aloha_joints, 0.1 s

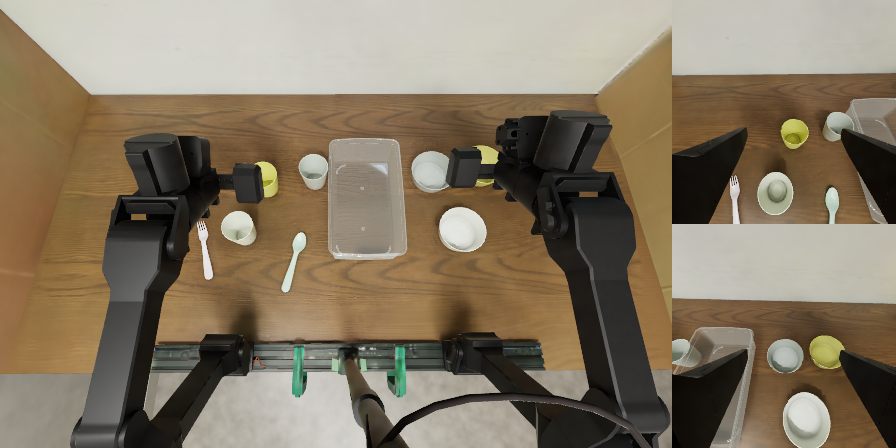R joints 0 70 74 -43 0 -1, 356 -245 313, 77 1 -64, 2 -100 1, 86. L joints -1 65 66 -40 1 0, 340 240 294, 78 -3 -63, -3 -100 1, 86. Camera 62 31 788, 32 -1 -95, 0 -100 0
[-0.011, 1.136, 1.146, -0.690, 0.026, 0.008, 1.00, 0.001, 1.229, 1.293, -0.756, -0.007, -0.016, 1.00]

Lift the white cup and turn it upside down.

[0.009, 0.994, 0.861, -0.565, 0.021, 0.005, 1.00, 0.001, 1.229, 1.293, -0.756, -0.006, -0.016, 1.00]
